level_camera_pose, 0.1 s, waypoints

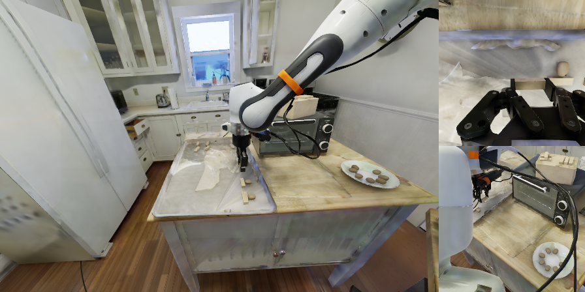R 77 379 505, 1 100 -2, 5 -2 -100, 50. Camera 428, -3 47 88, 100 7 0
R519595376501600498505498400050

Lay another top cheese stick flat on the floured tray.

R518599379500600500503500400011
